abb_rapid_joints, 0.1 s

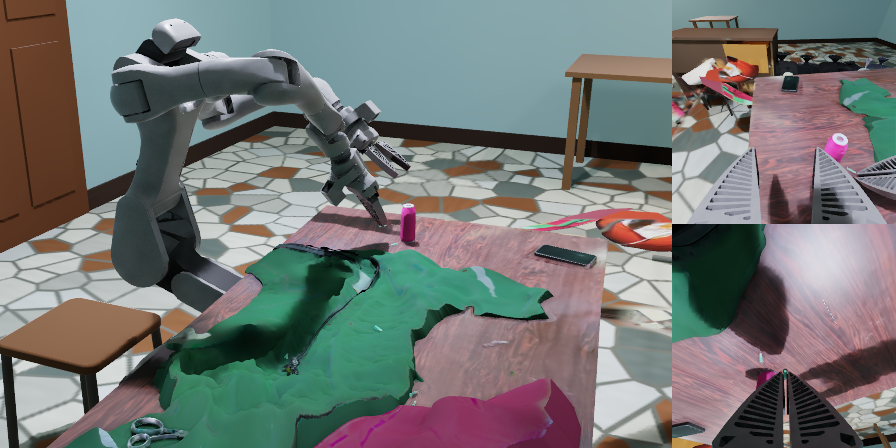R joints 33 14 -119 -87 -37 15 37, 419 317 61, 34 42 -84, -78 63 0, 3. L joints 118 37 -63 -136 -55 57 -21, 423 473 168, 81 -11 -58, -14 -99 0, 75. Camera 1014 -1666 808, -32 88 -34, 94 34 0
T_ROB_R: MoveAbsJ [33.4,14.0,-119.0,-87.1,-37.2,14.9,36.5], vmax, fine, tool0;
T_ROB_R: g_MoveTo 3.4;
T_ROB_L: MoveAbsJ [118.4,37.3,-63.4,-135.6,-55.0,57.0,-20.6], vmax, fine, tool0;
T_ROB_L: g_MoveTo 74.9;

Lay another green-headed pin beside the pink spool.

T_ROB_R: MoveAbsJ [29.4,14.3,-118.8,-85.6,-42.0,15.9,35.6], vmax, fine, tool0;
T_ROB_R: g_MoveTo 0.0;
T_ROB_L: g_MoveTo 74.8;
